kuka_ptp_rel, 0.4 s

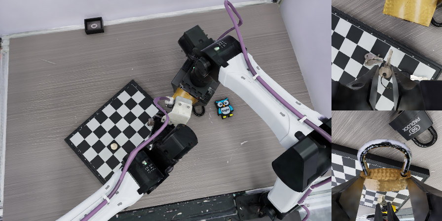R joints 24 116 103 -67 -1 67, 366 -102 115, 14 8 -99, -67 -73 -16, 66. L joints -60 99 68 -18 -31 -18, 284 -19 112, 73 -21 -65, -42 -89 -18, 18. Camera 152 0 755, 26 -4 -96, -16 -99 0

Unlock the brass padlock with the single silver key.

R: PTP_REL {A1 -0.88, A2 -4.79, A3 -9.89, A4 12.34, A5 13.63, A6 -5.34}
R: GRIP(25.6)
L: GRIP(0.0)
